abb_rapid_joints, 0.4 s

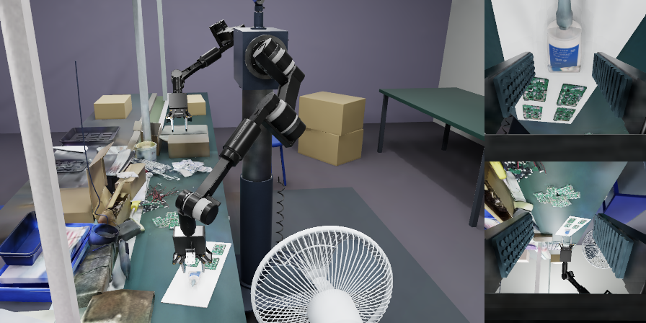R joints -28 13 -102 135 53 86, 400 -180 304, -1 77 -64, -100 -1 0, 57. L joints 45 28 -31 45 -72 144, 365 633 56, -5 -42 -91, 99 -10 -1, 54. Torso joints 404. Base. Camera 370 1842 865, -13 -93 -34, -99 14 0
T_ROB_R: MoveAbsJ [-28.4,13.4,-102.3,135.0,53.2,85.6], vmax, fine, tool0;
T_ROB_R: g_MoveTo 56.5;
T_ROB_L: MoveAbsJ [44.9,28.3,-31.2,45.4,-71.9,143.9], vmax, fine, tool0;
T_ROB_L: g_MoveTo 54.3;
Set_torso [403.9];
Set_base [0.0,0.0,0.0];

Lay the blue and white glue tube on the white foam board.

T_ROB_R: g_MoveTo 58.1;
T_ROB_L: MoveAbsJ [39.7,19.8,-40.1,48.8,-74.9,140.7], vmax, fine, tool0;
T_ROB_L: g_MoveTo 56.2;
